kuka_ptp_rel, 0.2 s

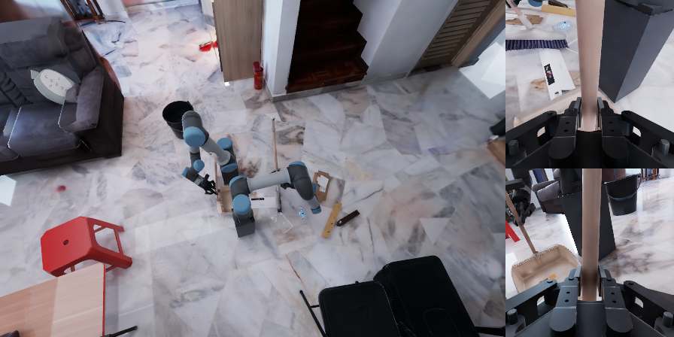R joints -186 -10 77 -263 61 24, 362 -29 219, -78 57 -24, 62 74 -27, 18. L joints -3 -67 148 -122 -62 -163, -144 6 253, 64 -51 -58, -58 -81 7, 17. Camera -92 -812 1918, 14 49 -86, 96 -28 0

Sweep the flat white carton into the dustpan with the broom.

R: PTP_REL {A1 0.23, A2 -0.61, A3 2.19, A4 -1.62, A5 -0.22, A6 0.08}
R: GRIP(0.0)
L: GRIP(0.0)
